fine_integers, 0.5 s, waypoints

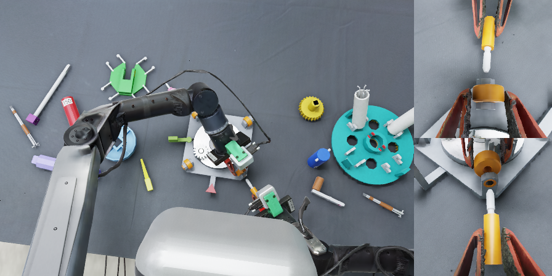R 281 -100 41, 61 47 -63, 61 -80 -1, 13. L 351 -40 52, -52 -46 -71, -67 74 1, 27. Camera 159 23 1027, 26 3 -96, 10 -99 0
28061,-10037,4090,-24768,-8299,-11685,1323,35103,-4043,5172,8584,-22347,3415,2697

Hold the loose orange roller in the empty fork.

28046,-10079,4119,-24790,-8319,-11676,0,35247,-3991,4486,8650,-22352,3398,1382
